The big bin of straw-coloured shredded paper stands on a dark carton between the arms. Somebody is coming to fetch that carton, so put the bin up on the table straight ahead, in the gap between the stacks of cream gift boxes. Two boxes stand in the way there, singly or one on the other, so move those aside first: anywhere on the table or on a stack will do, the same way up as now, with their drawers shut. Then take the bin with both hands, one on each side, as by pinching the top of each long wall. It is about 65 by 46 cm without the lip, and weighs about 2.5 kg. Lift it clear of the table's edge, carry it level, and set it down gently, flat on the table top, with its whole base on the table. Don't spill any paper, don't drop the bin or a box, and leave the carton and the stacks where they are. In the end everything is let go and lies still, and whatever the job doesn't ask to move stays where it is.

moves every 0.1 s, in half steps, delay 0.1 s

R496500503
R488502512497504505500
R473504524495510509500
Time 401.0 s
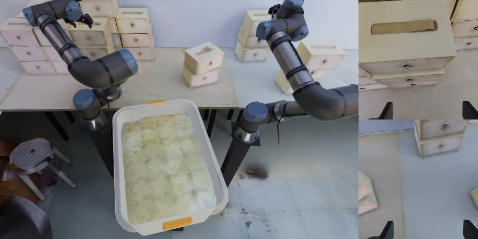C551 R627668528503588547600501493088 L360665547503588548600499495087

R453506541490516514500
R433508556486522518500
R413514569481530521500
R392520582477536523500
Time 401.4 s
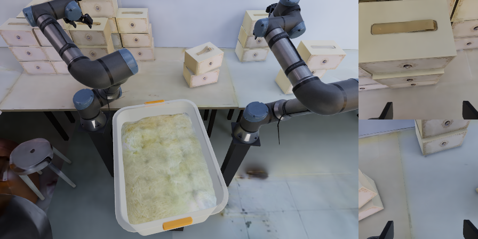C551 R622669532501590544599505487088 L360665547503588548600499495087

R373528590473542526500
R354536595469546525500
R340544597467550525500
R326552595467554521500
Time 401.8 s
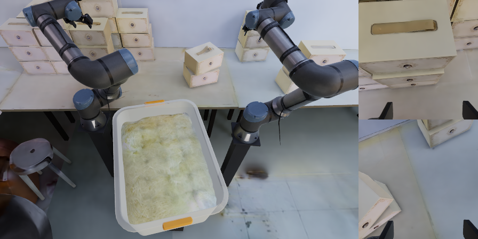C551 R608672543498594534595513470088 L360665547503588548600499495087

R317562590464558519500
R310570583466560515500
R309576575465560511500
R311582565467558507500
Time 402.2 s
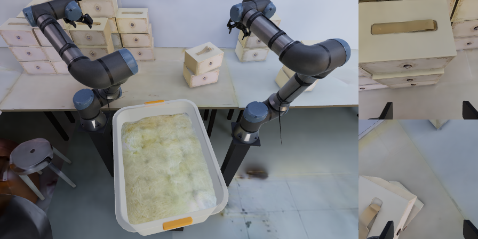C551 R590678552496597523586515450088 L360665547503588548600499495087

R318584554468556502500
R328582542472552500500
R345578532473546498500
R366570523479540497500
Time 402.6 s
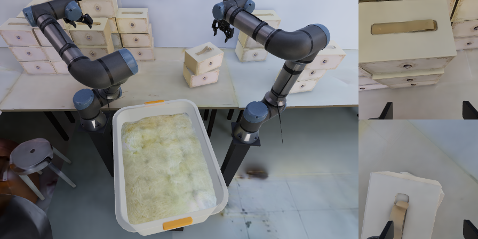C551 R565689561498600509569508428088 L360665547503588548600499495087

R391560515483532496500
R421544511488524498500
R449530507492516499500
R470516504496510499500
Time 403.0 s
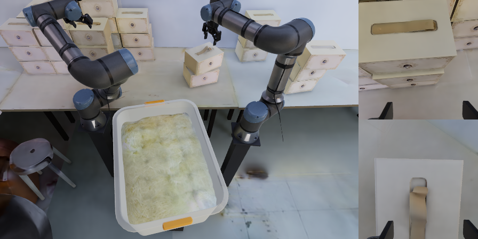C551 R552695563500600502559502419088 L360665547503588548600499495087

R484508502
R492504501
R496502501
hold
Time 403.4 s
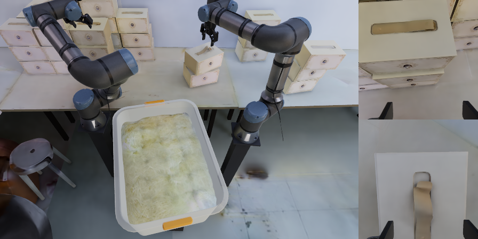C551 R549697563500600500555500417088 L360665547503588548600499495087

hold
hold
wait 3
R498512500500498500489
R498524500500498500489
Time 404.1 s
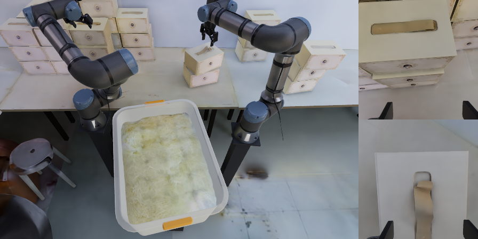C551 R549698563500600500555500416088 L360665547503588548600499495087

R498524500500498500489
R498534498
R498538498500500500483
R498534498500500500489
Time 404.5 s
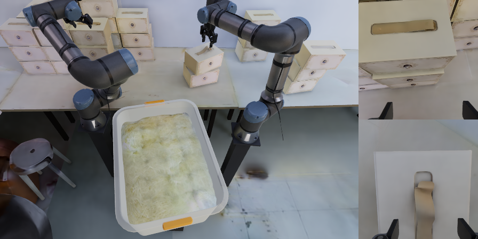C551 R548700563500600500556500417076 L360665547503588548600499495087

R498536498500500500478
R498538498500500500478
R498534498500500500484
R498532498500500500460
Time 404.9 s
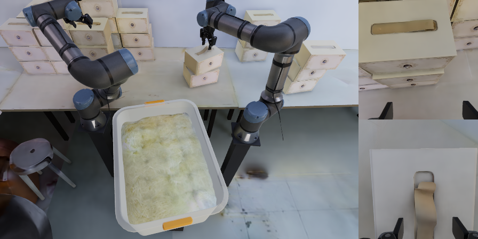C551 R548704563500600500556500417063 L360665547503588548600499495087

R500528498500500500460
R500520498500500500460
R500514500500500500460
R500510500498500500460
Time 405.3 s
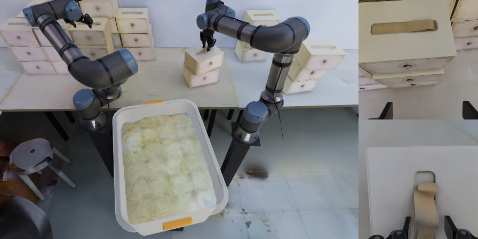C551 R548707563500600500556500417039 L360665547503588548600499495087

R500506500498500500469
R502506500498500500473
R502504498498500500473
R502492498500500500473
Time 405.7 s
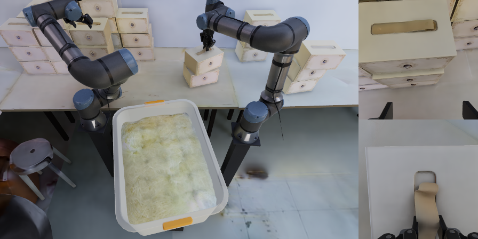C551 R548708563500600500556500417027 L360665547503588548600499495087

R502480498
R502468498
R502458500
R500450500
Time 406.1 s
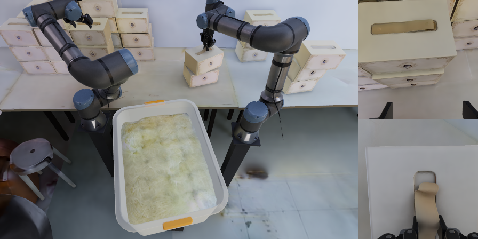C551 R548707563500600500556500417027 L360665547503588548600499495087

R500448500
R500458500
R500470500
R500480500
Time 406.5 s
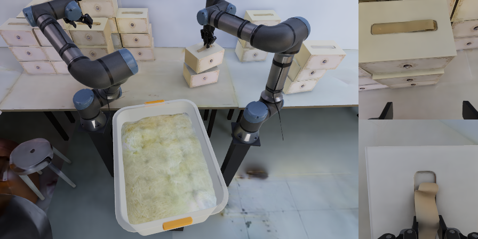C551 R548701563500600500556500417027 L360665547503588548600499495087

R500488500
R500492500
R500494500
hold
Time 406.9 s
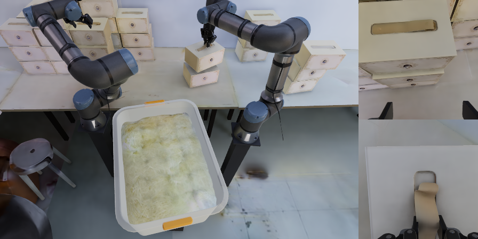C551 R548700563500600500556500417027 L360665547503588548600499495087

hold
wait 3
R520502499500502500490
R574500498500510500490
R656500488500520500490
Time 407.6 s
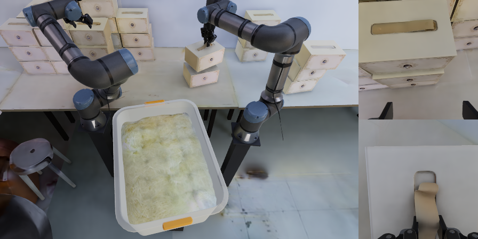C551 R549699563500600500555500417027 L360665547503588548600499495087

R746500469498532500490
R718500471498528500490
R771506442498536500490
R703506449500526500490
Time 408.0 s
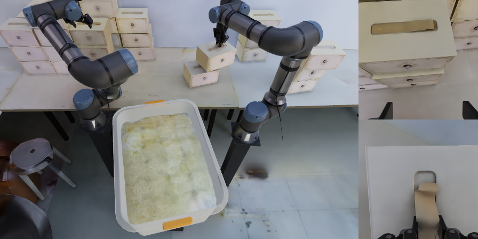C551 R571699561500600500547500412027 L360665547503588548600499495087

R752514414500536500490
R694512426500528500490
R738522386500536500490
R681518406500528500490
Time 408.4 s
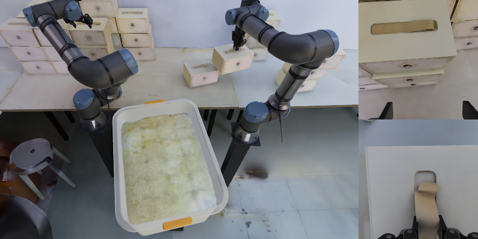C551 R598700553500600500535500406027 L360665547503588548600499495087

R714528367500536500490
R721538336500540500490
R678532360498532500490
R670538345498534500490
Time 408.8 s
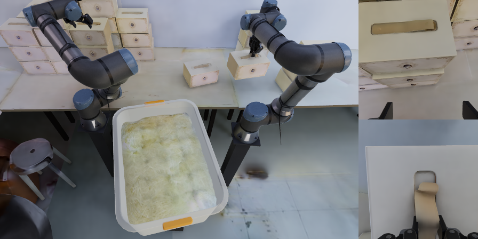C551 R624702538500600500521500402027 L360665547503588548600499495087

R641538353498532500490
R611534373500526500490
R576526409500518500490
R546518441500512500490
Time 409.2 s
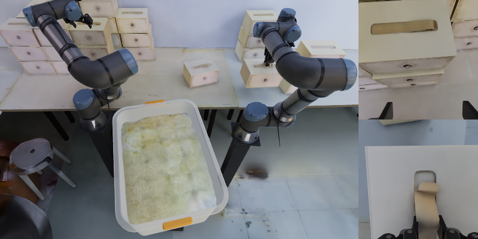C551 R642706521500600500508500400027 L360665547503588548600499495087

R524512468500506500490
R512506484
R505504493
R501504496
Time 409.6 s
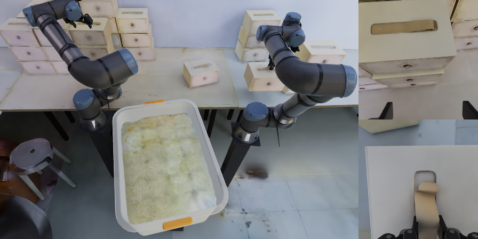C551 R646708516500600500505500400027 L360665547503588548600499495087

hold
hold
hold
hold
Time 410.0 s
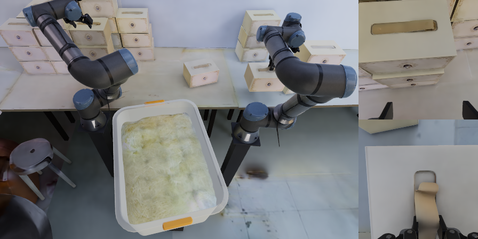C551 R646708516500600500504500400027 L360665547503588548600499495087

R500510502
R500522502
R500530502
R500538500
R500544500
R500542500
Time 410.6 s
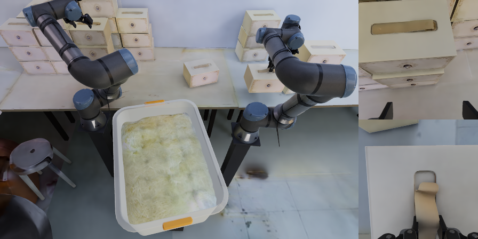C551 R646711516500600500504500400027 L360665547503588548600499495087

R500544500
R500546500
R500544500
R500546500
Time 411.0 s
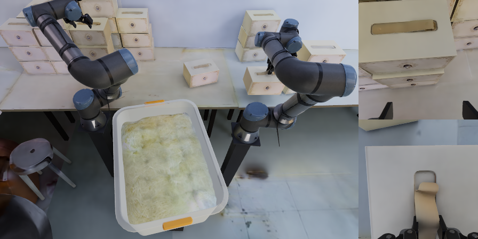C551 R646716516500600500504500400027 L360665547503588548600499495087

R500546500
R500544502
R500542502
R500540502
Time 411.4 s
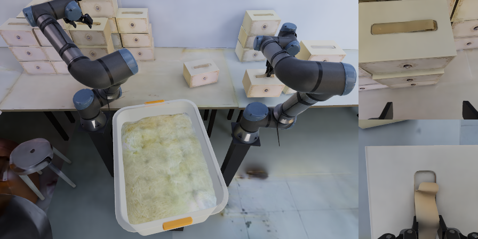C551 R646721516500600500504500400027 L360665547503588548600499495087

R500538500
R500534500
R500532500
R500530500
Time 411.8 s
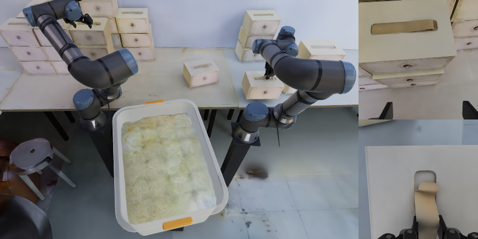C551 R646726516500600500504500400027 L360665547503588548600499495087

R500526500
R500524500
R500522500
R500520500
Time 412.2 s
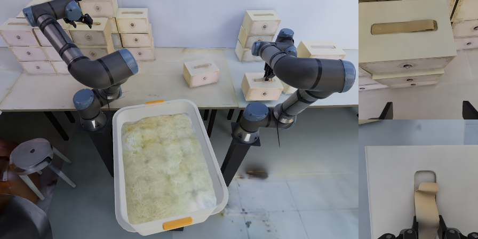C551 R646729516500600500504500400027 L360665547503588548600499495087

R500518500
R500516500
R500514500
R500514500
